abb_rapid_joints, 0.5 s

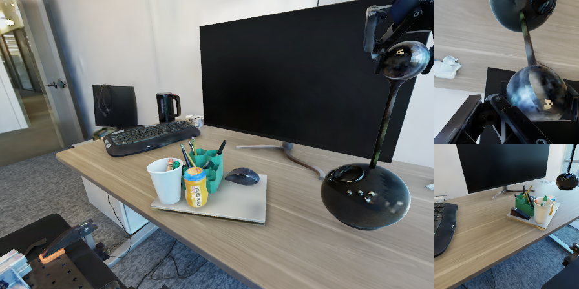R joints -30 36 4 -70 17 125 -50, 750 -321 359, 42 12 -90, -26 97 1, 62. Camera 258 -328 383, 70 61 -37, 64 -77 -3
MoveAbsJ [-30.3,36.2,4.3,-70.1,17.0,124.8,-49.5], vmax, fine, tool0;
g_MoveTo 62.2;

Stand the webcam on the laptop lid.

MoveAbsJ [-29.9,35.2,4.3,-71.0,16.9,125.3,-49.3], vmax, fine, tool0;
g_MoveTo 21.8;
